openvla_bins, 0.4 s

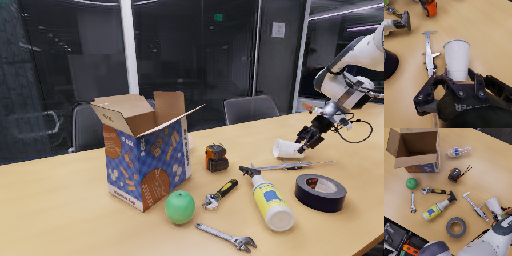R 451 87 875, -58 75 31, 14 -29 95, 65. Camera 400, -2 -95 -30

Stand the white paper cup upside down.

120 92 118 125 136 81 184
